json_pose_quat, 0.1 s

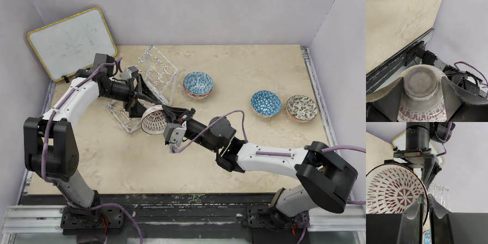R 266 65 261, 47 88 9, 52 -36 78, 6. L 307 102 208, 5 -88 -48, 28 -45 85, 55. Camera -165 15 963, 48 -1 -87, 0 -100 1
{"right": {"position": [0.266, 0.065, 0.261], "rotation": [0.069, -0.369, -0.563, -0.736], "gripper": 0.006}, "left": {"position": [0.307, 0.102, 0.208], "rotation": [0.507, 0.850, 0.132, -0.051], "gripper": 0.055}}

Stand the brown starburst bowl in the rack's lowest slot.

{"right": {"position": [0.267, 0.065, 0.261], "rotation": [0.069, -0.372, -0.561, -0.736], "gripper": 0.000}, "left": {"position": [0.304, 0.100, 0.208], "rotation": [0.509, 0.848, 0.132, -0.060], "gripper": 0.046}}
